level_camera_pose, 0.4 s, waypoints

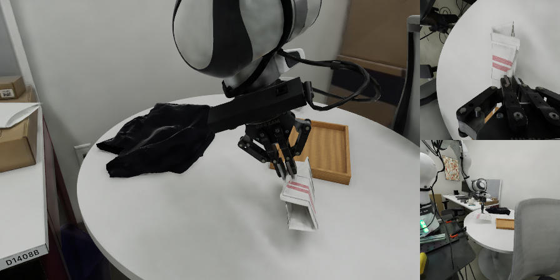R 139 296 426, 40 91 -12, -87 42 25, 10. Camera 403, 0 48 88, 100 0 0
R535574356540591488413542525010

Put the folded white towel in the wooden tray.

R539573364540591488413542526000
